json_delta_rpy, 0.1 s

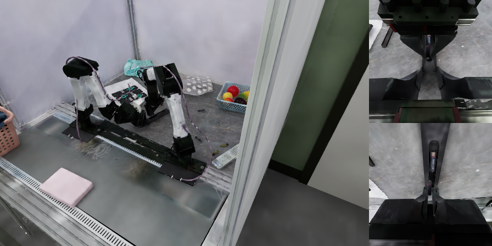R 220 20 48, 7 1 -100, -32 -95 -4, 9. L 178 31 19, 87 -33 -37, -36 -93 0, 44. Camera -712 -644 902, 70 33 -64, 43 -90 0

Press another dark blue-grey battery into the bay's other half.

{"right": {"position": {"x": -0.6, "y": -0.3, "z": 0.5}, "grip": 0.00}, "left": {"grip": 0.00}}
